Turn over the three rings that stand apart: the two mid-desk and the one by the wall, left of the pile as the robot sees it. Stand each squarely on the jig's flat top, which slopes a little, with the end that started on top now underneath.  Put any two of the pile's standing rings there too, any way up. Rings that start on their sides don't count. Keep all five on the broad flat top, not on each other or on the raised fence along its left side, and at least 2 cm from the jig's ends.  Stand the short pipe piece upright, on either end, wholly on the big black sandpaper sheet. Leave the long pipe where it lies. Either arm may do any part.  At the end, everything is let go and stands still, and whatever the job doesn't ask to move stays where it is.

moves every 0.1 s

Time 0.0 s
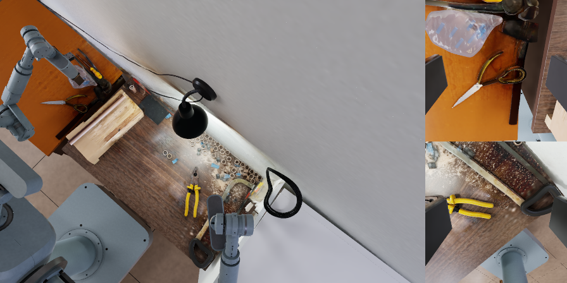C579 R503783236499600500510500401088e512761171 L360807382502600499576497435088e314786335

L512503501501500499500e505500498
L539513502504500498500e515499494
L573518500508501495500e528497489
L595517496510503493500e536495485
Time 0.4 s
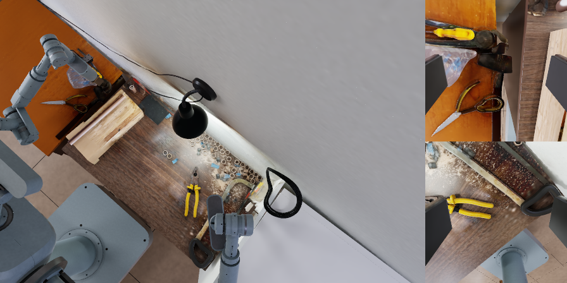C579 R503783236499600500510500401088e512760171 L385811382510599508575498434088e322785332

L599512490511504493500e538492485
L585507487510504493500e532492486
L553504488507503496500e519495490
L517504494e507499496
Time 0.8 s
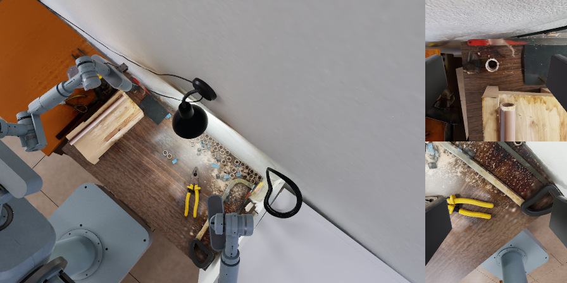C579 R503783236499600500510500401088e512760171 L416812378521596520572499431088e334782327

L499505499
L496505500
L496505500
L496505501
L498504501
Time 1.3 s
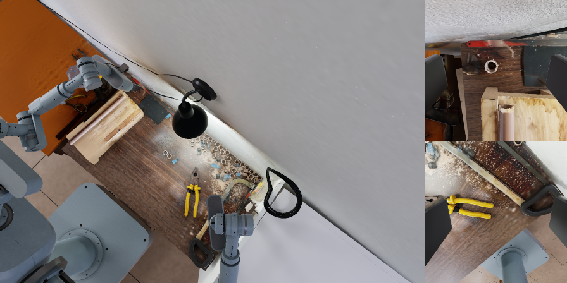C579 R503783236499600500510500401088e512760171 L417812378520596520572499431088e334782327

L499502500
hold
hold
L500507501500500500460
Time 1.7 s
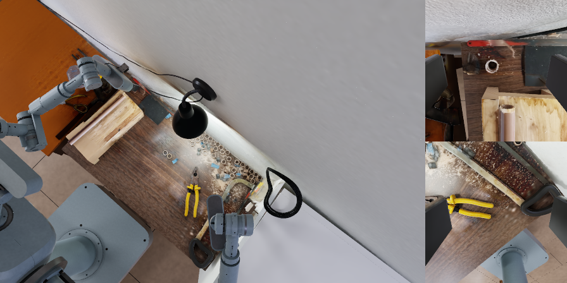C579 R503783236499600500510500401088e512760171 L416812378520596520572499431088e334782327

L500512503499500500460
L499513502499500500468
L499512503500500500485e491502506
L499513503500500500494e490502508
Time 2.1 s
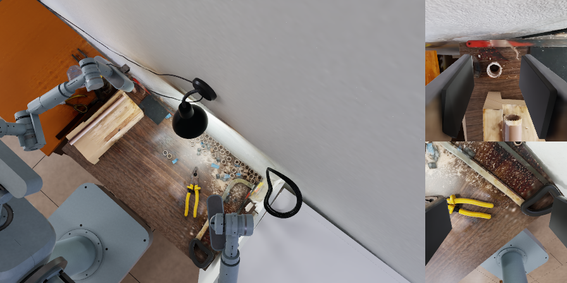C579 R503783236499600500510500401088e512760171 L416817379520596520572499431040e332783328

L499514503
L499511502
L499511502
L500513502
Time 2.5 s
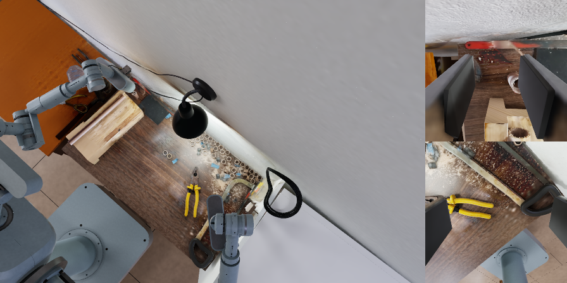C579 R503783236499600500510500401088e512760171 L416823381521596520572499431038e329784329

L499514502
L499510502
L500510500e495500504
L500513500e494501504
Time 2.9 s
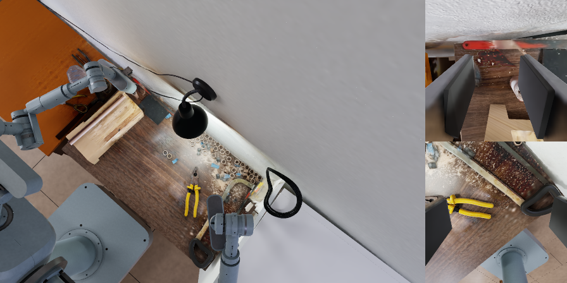C579 R503783236499600500510500401088e512760171 L416828381521596520572499431038e328784329

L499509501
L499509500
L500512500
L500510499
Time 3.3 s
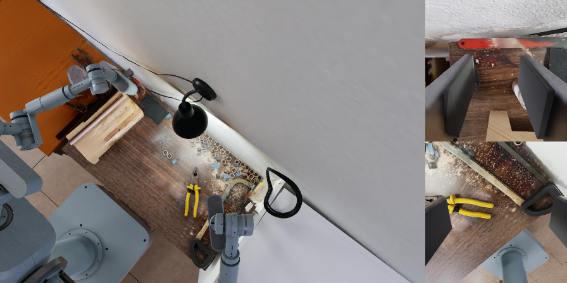C579 R503783236499600500510500401088e512760171 L416832381521596520572499431038e326785329

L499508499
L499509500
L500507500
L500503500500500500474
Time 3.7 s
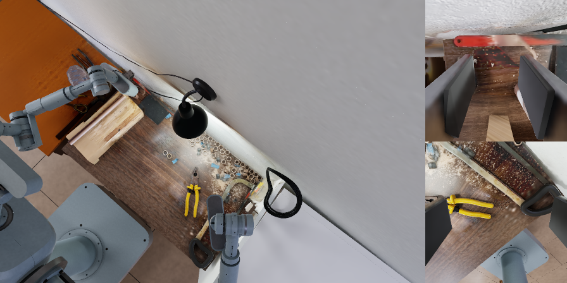C579 R503783236499600500510500401088e512760171 L416835381521596520572499431029e325785328

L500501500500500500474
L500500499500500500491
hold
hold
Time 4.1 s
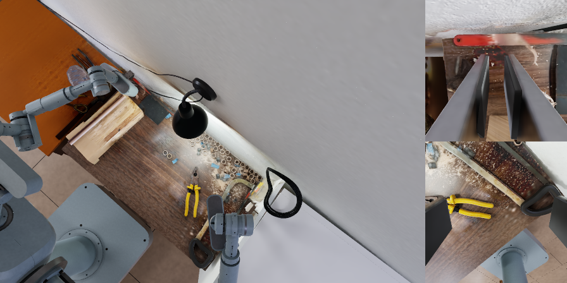C579 R503783236499600500510500401088e512760171 L416836381520596520572499431012e325785328

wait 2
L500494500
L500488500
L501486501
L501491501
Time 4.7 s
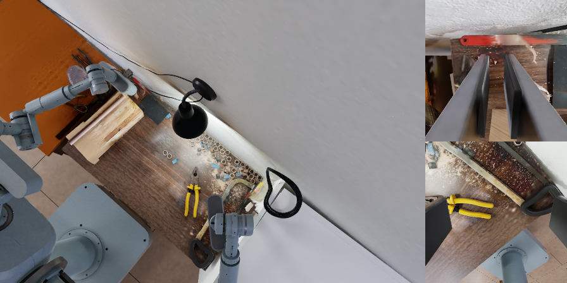C579 R503783236499600500510500401088e512760171 L416832381520596520572499431012e326785329

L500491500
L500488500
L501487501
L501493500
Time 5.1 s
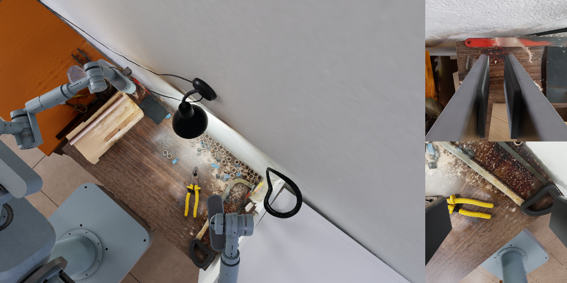C579 R503783236499600500510500401088e512760171 L416828381520596520572499431012e327784330

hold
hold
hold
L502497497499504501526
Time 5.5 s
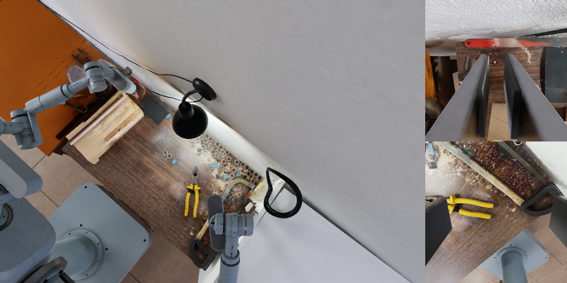C579 R503783236499600500510500401088e512760171 L416827381520596519571499430020e327784330

L503494493498508502526
L504492492498509503509
L505491491498510503500
L505491491498510502500
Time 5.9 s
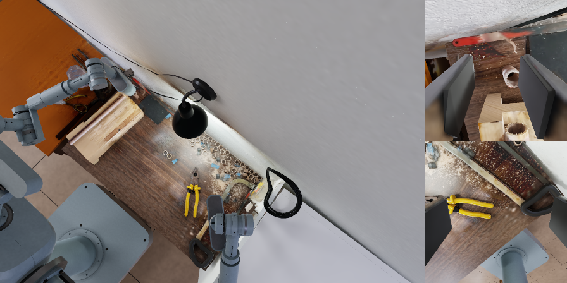C579 R503783236499600500510500401088e512760171 L418824377519597513561499421038e330781333

L503496495499506501500
L502501498
L501502498
L501502498
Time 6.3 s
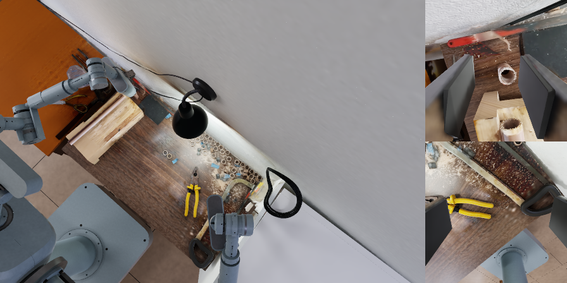C579 R503783236499600500510500401088e512760171 L418823376518598512558499418038e331781333

L501502498
L501502499
L501502499500501501500
L500502498
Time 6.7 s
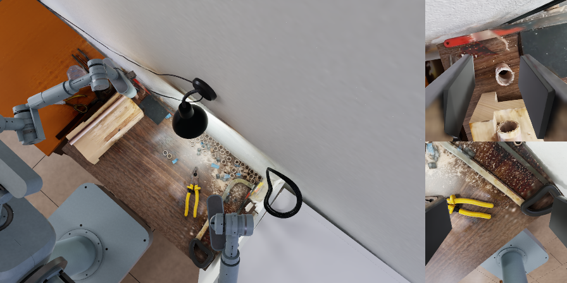C579 R503783236499600500510500401088e512760171 L419824375518598512557500418038e331781333

L501501498
L501502498
L501502499
L500501499500501500500
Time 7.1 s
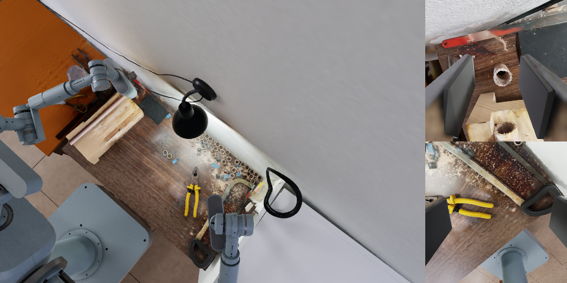C579 R503783236499600500510500401088e512760171 L419825375518598512557500418038e331781333

L500502498
L501502498
hold
hold
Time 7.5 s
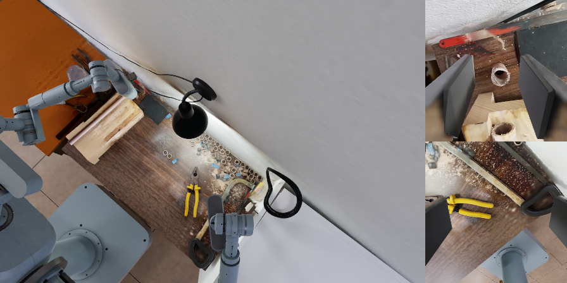C579 R503783236499600500510500401088e512760171 L419825374518598512556500417038e331781333

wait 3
L500506499498500502500
L499512497496500504500
L500508498497500503500
L501508499
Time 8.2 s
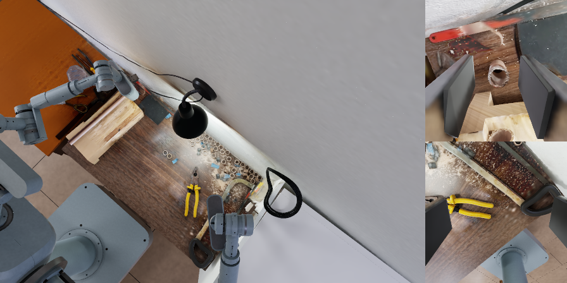C579 R503783236499600500510500401088e512760171 L419829373514599508556499417038e333780333

L501511499499501502500
L500508499
L500508500
L500510500
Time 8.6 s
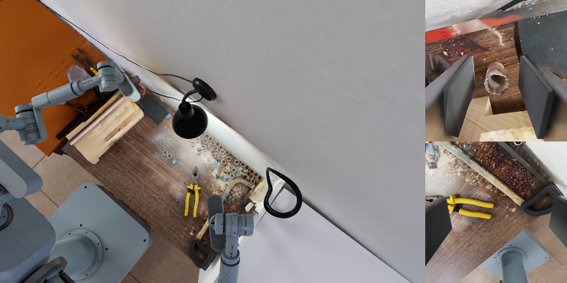C579 R503783236499600500510500401088e512760171 L420833373512599507556499417038e333780333

L499508500
L500507500
L500508500
L500506500
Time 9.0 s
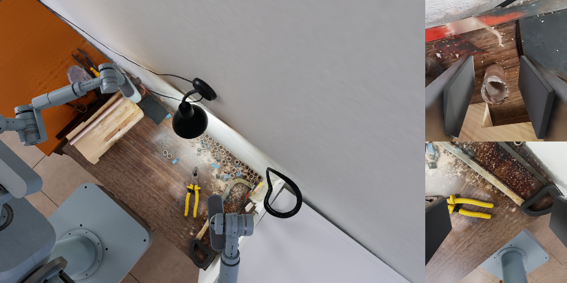C579 R503783236499600500510500401088e512760171 L420836372512599507556499417038e333780333

L500502499500500500474
L500500500500500500474
L500500500500500500491
L500500500500500500493
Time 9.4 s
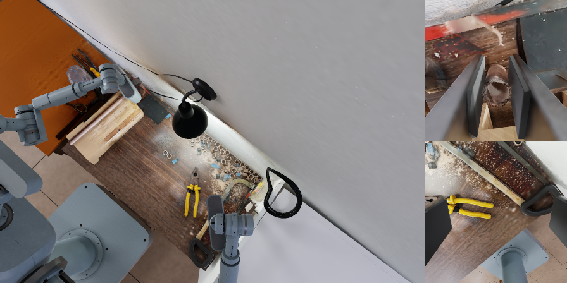C579 R503783236499600500510500401088e512760171 L420837372512599507556499417019e333780332

L500500500500500500493
L500500500500500500493
L500494500
L500488500
L500487500
L500491500
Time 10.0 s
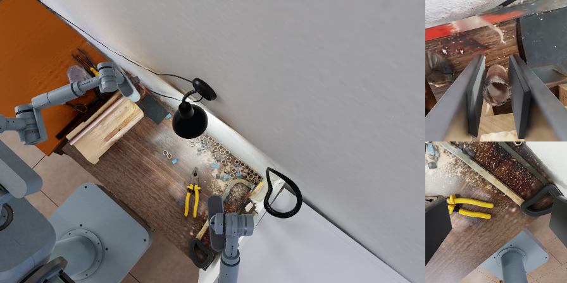C579 R503783236499600500510500401088e512760171 L419833373512599507556500417019e333780333

L501491500
L500488500
L501488501
L501494501
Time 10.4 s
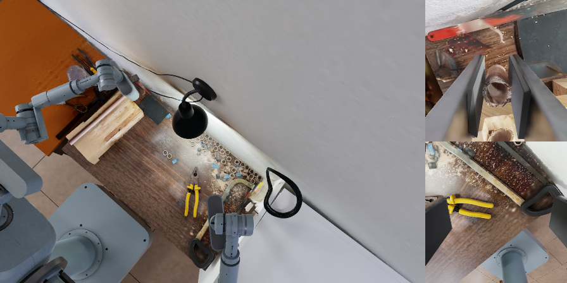C579 R503783236499600500510500401088e512760171 L419829373512599507555500417019e334779334

hold
hold
hold
L505500496
L510500492
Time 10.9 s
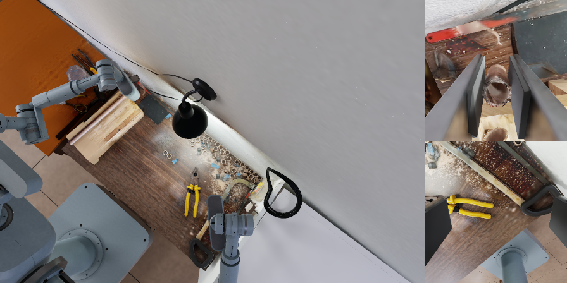C579 R503783236499600500510500401088e512760171 L420829372512599507556499417019e335778333

L511499491
L509500492
L510500492
L511500492
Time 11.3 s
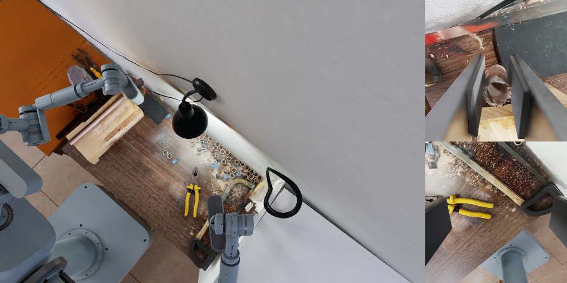C579 R503783236499600500510500401088e512760171 L425829368512599507556499417019e338777331

L511499492
L510500492501499499490
L511500491
L511500490e507495501
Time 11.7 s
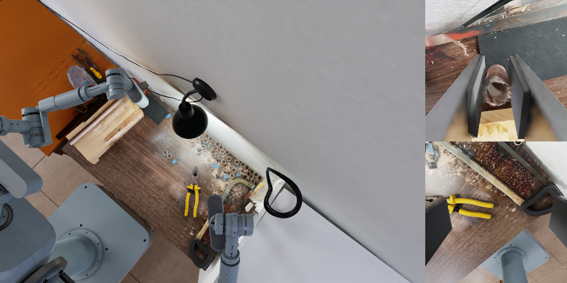C579 R503783236499600500510500401088e512760171 L429828365513599508556499417019e341777330

L511500491e507494503
L506500496
L506500496
L509501493
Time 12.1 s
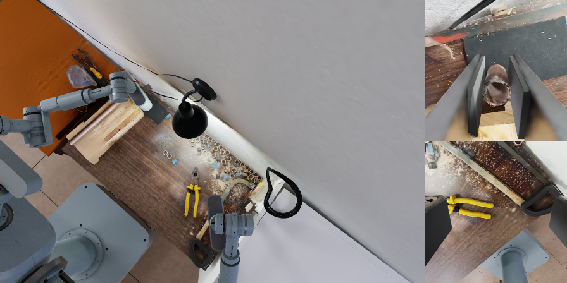C579 R503783236499600500510500401088e512760171 L433829361513599508556499417019e343775330

L511501491
L511501492
L511501492
L507500494
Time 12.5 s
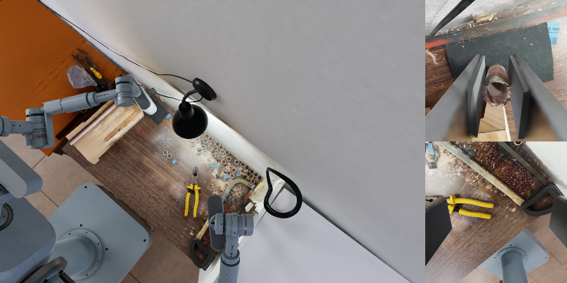C579 R503783236499600500510500401088e512760171 L437829358513599508556499417019e346774328

L506503495e503496504
L507506495e503496502
L505507497
L503508497
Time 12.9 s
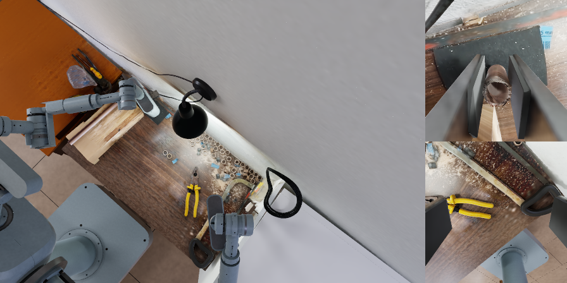C579 R503783236499600500510500401088e512760171 L440832356513599508556499417019e347773328

L502509498
L501510500
L500509500
L499508499
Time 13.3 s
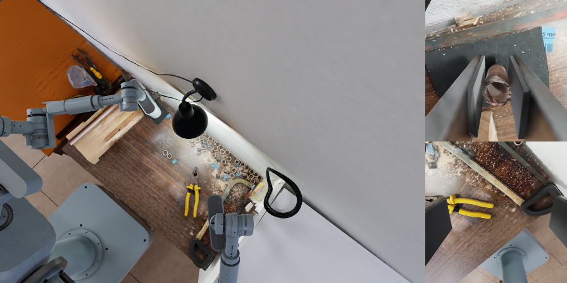C579 R503783236499600500510500401088e512760171 L441835356513599508556499417019e347773328

L499505500500500500516
L500502500500500501516e499498505
L500500500500500500506e500498505
hold
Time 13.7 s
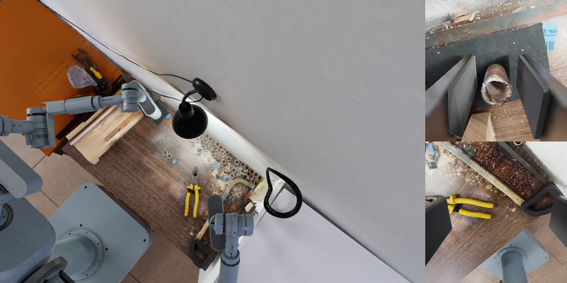C579 R503783236499600500510500401088e512760171 L441836355513599508556499417035e347773329

hold
hold
L500494500
L500488500
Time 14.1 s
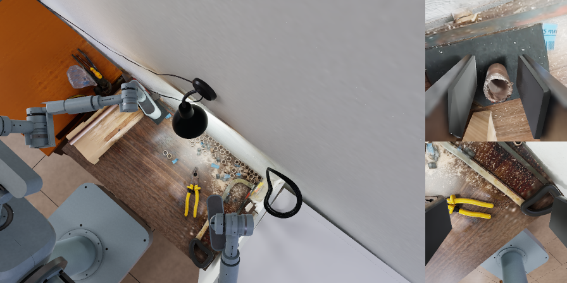C579 R503783236499600500510500401088e512760171 L440835356513599508556500417035e347773328

L501486500
L501486500
L501492500
L500492500
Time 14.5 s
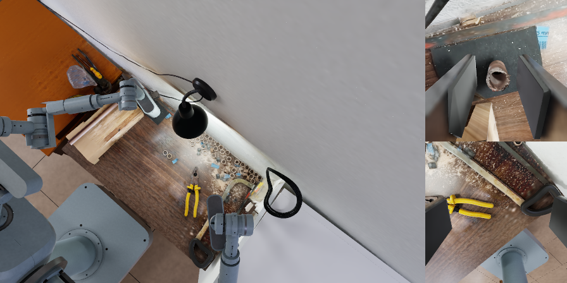C579 R503783236499600500510500401088e512760171 L440830356513599508557499418035e348772328

L500487500500501500500
L500486499500502499500
L500486499
L500486500500501499500
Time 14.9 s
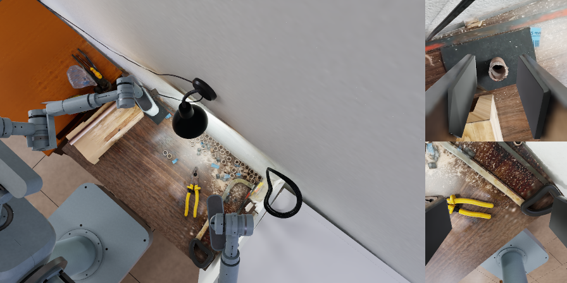C579 R503783236499600500510500401088e512760171 L440825356513599508555499417035e349772326

L500486500500502499500
L500486500
L500491499
L497492498500507496500e487507507
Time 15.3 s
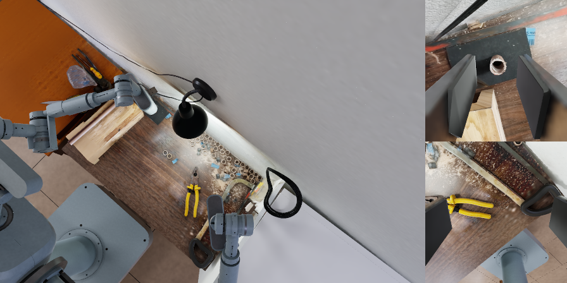C579 R503783236499600500510500401088e512760171 L440819355516598507552498414035e350772325

L494490498500513493500
L494494500500509495500
L494494499500510494500
L493490497500514492500
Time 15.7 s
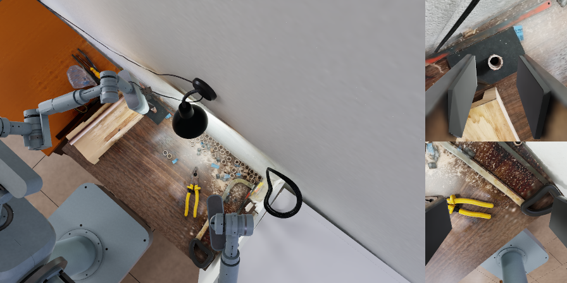C579 R503783236499600500510500401088e512760171 L438815354526596503535494406035e342777328

L494495499500508496500
L494495499500508496500e484505510
L492491497500514492500e477508512
L494495499501508495500
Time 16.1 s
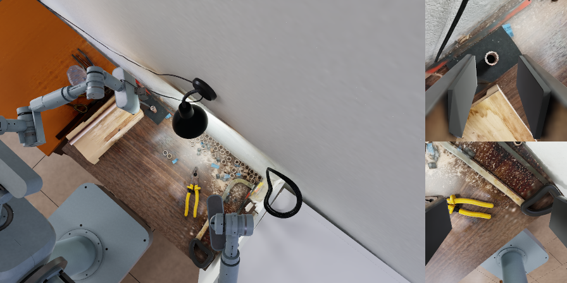C579 R503783236499600500510500401088e512760171 L435812354535594499519492402035e334780332

L494495499500508496500
L493491497500514493500
L494495500501508495500
L494495499500508495500
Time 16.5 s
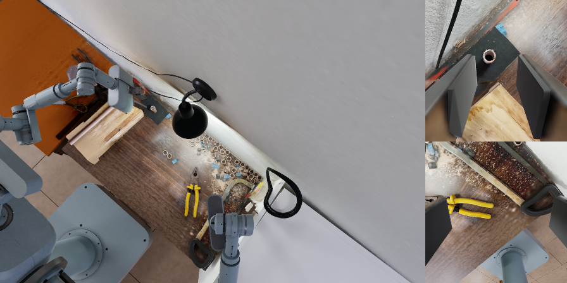C579 R503783236499600500510500401088e512760171 L433809352542591493503491400035e329782334

L492491497500514493500
L494495500500508496500e493504497
L494495499500508496500e495504495
L493490495500514492500
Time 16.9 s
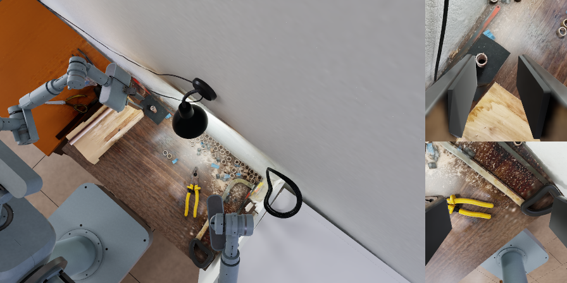C579 R503783236499600500510500401088e512760171 L430806351548587485485492402035e324783334

L495494499500508495500
L494495500500508496500
L492490497500514493500e492502501
L494494500500508496500e498503496
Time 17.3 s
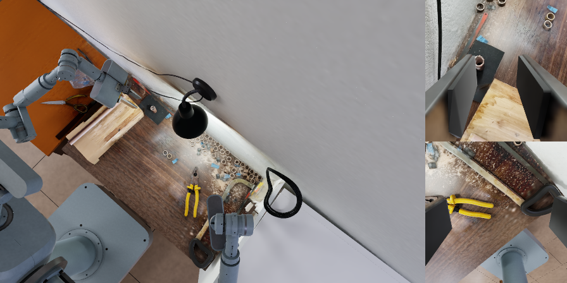C579 R503783236499600500510500401088e512760171 L427803351551583478469494405035e320784336

L495494499500508495500
L493491496500514492500
L495495499500508496500
L495494499500508496500
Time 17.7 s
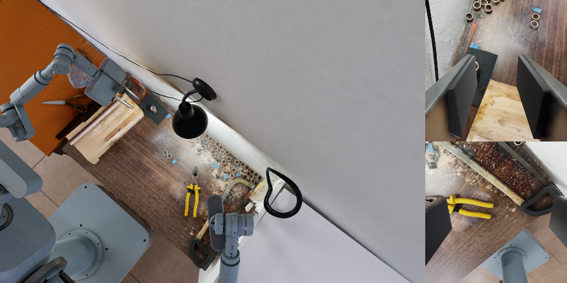C579 R503783236499600500510500401088e512760171 L425801349554579471456496410035e318784337

L492491497500513493500e497500502
L493492500500510494500e499500500
L496494500500507496500
L498497499500504498500
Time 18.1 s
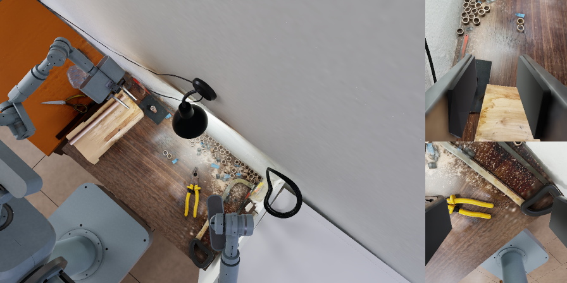C579 R503783236499600500510500401088e512760171 L423797348555574461442501418035e317784338

hold
hold
hold
R500501502e500500500
R500504508502498499500e500500501
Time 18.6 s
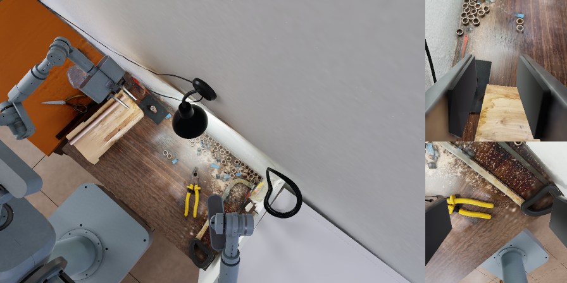C579 R503784237499600500510500401088e512760171 L423797348555574461442501419035e317784338

R499508516503496499500e500500501
R499511522504495498500e500499502
R498514529506494497500e500499503
R497518534506492496500e500499503
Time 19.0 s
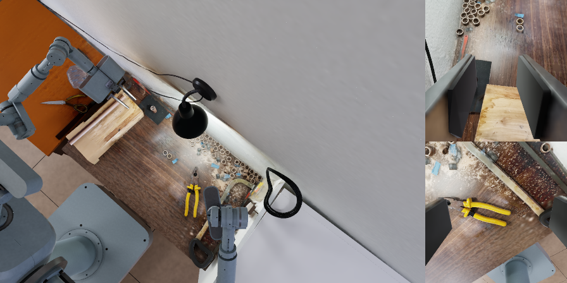C579 R503789249502600508519508402088e512760171 L423797348555574461442501419035e317784338

R497520538507490495500e500498504
R496521541508489494500e500498503
R495523543509487493500e501497504
R493524545509485492500e501497503
